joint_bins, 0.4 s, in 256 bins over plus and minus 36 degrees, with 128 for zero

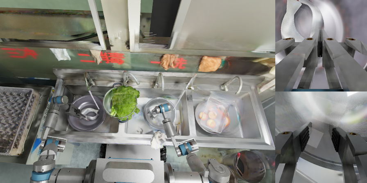R joints 130 -95 -109 -48 10 76 73, 496 -143 -176, 18 7 -98, -81 -56 -19, 34. L joints -110 -68 103 -66 -45 86 88, 447 459 -143, -6 -33 -94, -100 -1 7, 0. Camera 70 -18 1277, 42 0 -91, 3 -100 2

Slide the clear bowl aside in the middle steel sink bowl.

133 119 125 139 124 123 135 99 128 128 128 128 128 128 128 0
